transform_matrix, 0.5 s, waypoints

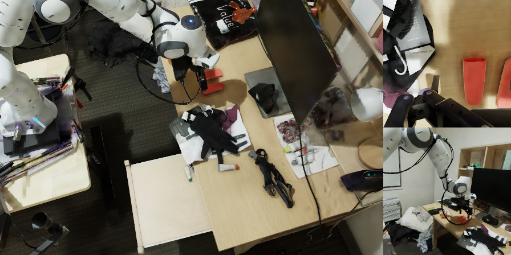R 667 -58 98, 10 -3 -99, 7 100 -3, 87. Camera 400 -790 1202, 13 43 -89, 95 -31 -1
matrix: -0.993 0.074 0.096 0.667 0.071 0.997 -0.033 -0.058 -0.099 -0.026 -0.995 0.098; gripper: 0.087

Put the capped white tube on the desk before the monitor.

matrix: -0.931 0.073 0.358 0.544 0.069 0.997 -0.024 -0.218 -0.358 0.002 -0.934 0.096
